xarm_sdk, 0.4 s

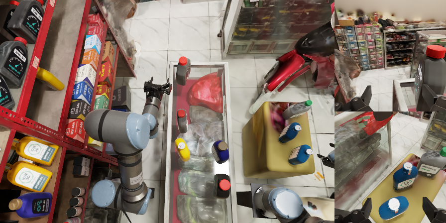R 256 -672 54, 49 41 -77, 64 -77 -1, 88. L 609 172 171, 95 -12 -30, -12 -99 0, 88. Camera 20 2 1246, 34 11 -93, 5 -99 -10
right.set_servo_cartesian([256.1, -672.4, 53.6, -179.6, -39.9, 39.1])
right.set_gripper_position(850)
left.set_servo_cartesian([608.9, 171.8, 170.7, 179.1, -72.4, -6.0])
left.set_gripper_position(849)

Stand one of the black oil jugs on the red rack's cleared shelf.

right.set_servo_cartesian([256.1, -672.4, 53.4, -179.6, -39.9, 39.2])
right.set_gripper_position(849)
left.set_servo_cartesian([614.1, 79.6, 164.2, 179.8, -76.0, -17.2])
left.set_gripper_position(848)
